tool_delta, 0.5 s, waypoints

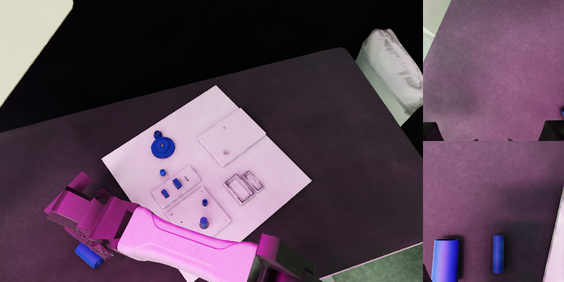R -208 710 148, -40 88 27, 57 0 82, 52. L -408 621 18, -25 91 33, 79 0 61, 32. Camera 757, 0 88 47, 100 0 0

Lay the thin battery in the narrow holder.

R502501510499502501501 L500500500500500500499
